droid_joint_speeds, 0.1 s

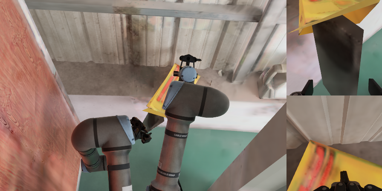R joints 60 -30 95 -180 -88 -5, 710 -463 677, 38 -18 -91, -43 -90 0, 1. L joints -102 -163 -111 33 59 43, 512 -171 599, 30 -60 -74, -89 -45 0, 87. Camera -95 33 2564, 37 -12 -92, -31 -95 0

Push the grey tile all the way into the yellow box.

[0.00, 0.00, 0.00, 0.00, 0.00, 0.00, 1.00, 0.00, -0.02, 0.01, 0.01, 0.00, 0.00, 0.46]
